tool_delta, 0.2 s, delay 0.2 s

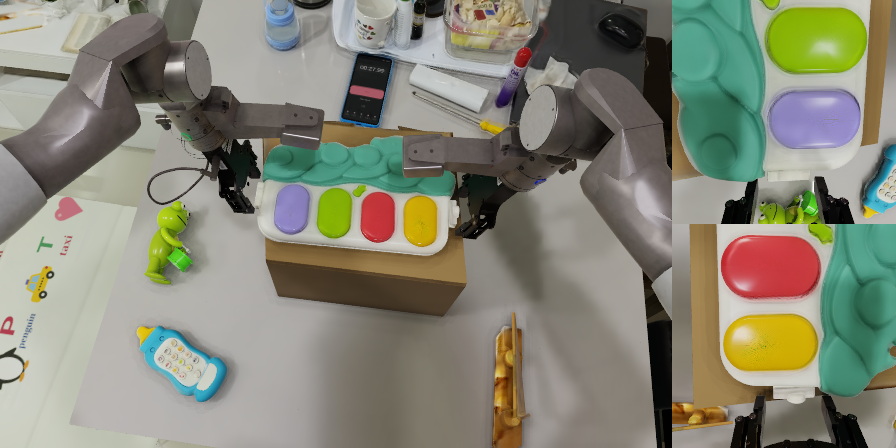R 184 717 330, -21 98 6, 8 -4 100, 53. L -126 716 364, 21 98 -6, -9 -5 -99, 52. Camera 927, 0 92 40, 100 0 0

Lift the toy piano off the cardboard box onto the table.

R504499502500500500499 L505502504499499500499
